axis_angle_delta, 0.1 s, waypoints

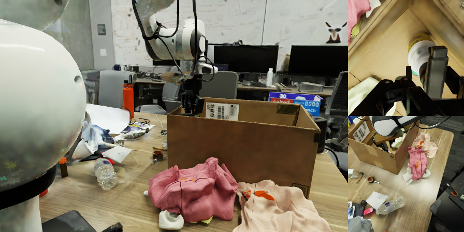R 642 285 227, -1 -1 -100, 36 93 -1, 50. Camera 8 -257 469, 68 68 -27, 71 -71 0

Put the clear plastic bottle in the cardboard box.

position: 0.3 0.4 0.5; rotation: 0.62 -0.79 0.02 0.5; gripper: 5.0
